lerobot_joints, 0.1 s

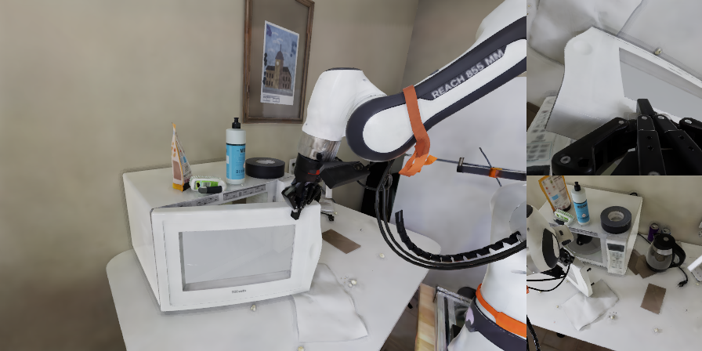R joints 10 -26 4 -153 -8 140 32, 429 84 293, 22 -6 -97, 23 97 -1, 0. Camera 193 550 544, 57 -77 -28, -79 -61 4
{"j1.pos": 9.9, "j2.pos": -25.5, "j3.pos": 3.5, "j4.pos": -153.0, "j5.pos": -8.3, "j6.pos": 140.1, "j7.pos": 31.6, "grip.pos": 0}

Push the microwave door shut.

{"j1.pos": 7.5, "j2.pos": -23.3, "j3.pos": 1.1, "j4.pos": -153.3, "j5.pos": -10.4, "j6.pos": 145.7, "j7.pos": 28.6, "grip.pos": 0}
